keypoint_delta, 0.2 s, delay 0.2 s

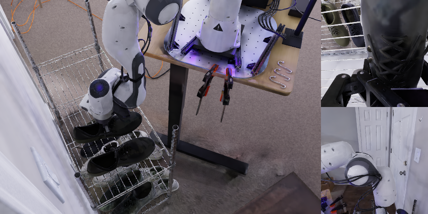R -253 1106 684, -13 98 15, 36 19 -91, 73. Camera 863, 0 81 58, 100 0 0

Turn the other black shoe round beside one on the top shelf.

R500538500514507464486492536
